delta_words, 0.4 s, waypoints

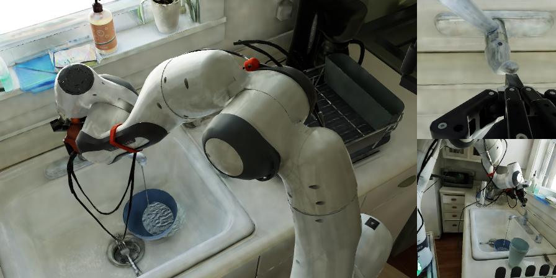R -357 871 827, -27 86 44, -86 -1 -51, 2. Camera 1071, 0 74 67, 100 0 0

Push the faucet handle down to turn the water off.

R right 12 down 3 near 11 tipnear 1 tipright 1
